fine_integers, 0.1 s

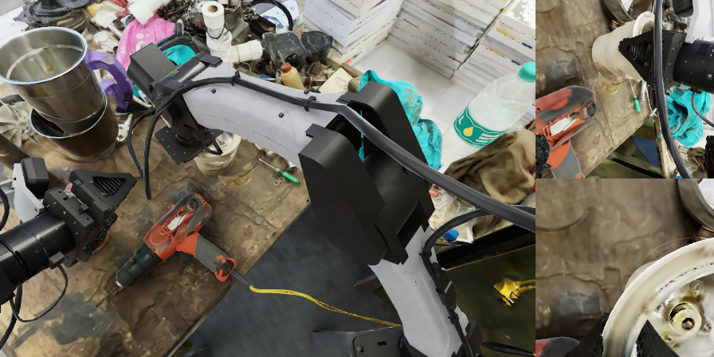R 409 111 105, 27 16 -95, 57 -82 2, 18. L 264 203 208, 65 -51 -56, 23 -57 79, 93. Camera 73 25 633, 43 -10 -90, -14 -99 4
40877,11096,10509,-28918,-9015,-4753,1809,26447,20285,20826,21504,6636,6809,9348

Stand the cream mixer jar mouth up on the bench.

40591,10486,8975,-29255,-9323,-4396,32,26447,20284,20826,21504,6636,6809,9400
